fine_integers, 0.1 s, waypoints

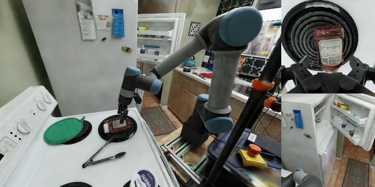R 242 483 100, 8 23 -97, -95 31 0, 85. Camera -249 710 531, 72 -54 -45, -57 -82 6
24223,48330,9952,-17285,23689,2149,8481

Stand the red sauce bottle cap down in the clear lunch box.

23864,48275,9483,-17266,23799,2117,8500
